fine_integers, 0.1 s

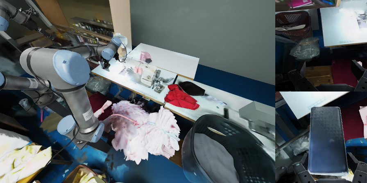R 521 -42 283, -24 57 -79, -39 -80 -46, 75. L 376 342 493, 52 1 -85, 0 -100 -1, 88. Camera 66 -757 855, 52 34 -79, 56 -83 1
52103,-4165,28328,-25066,4235,4661,7545,37593,34151,49325,-30125,136,-8449,8751

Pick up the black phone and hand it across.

50392,-497,32442,-24017,5938,6239,3564,37594,34152,49331,-30124,136,-8450,8755
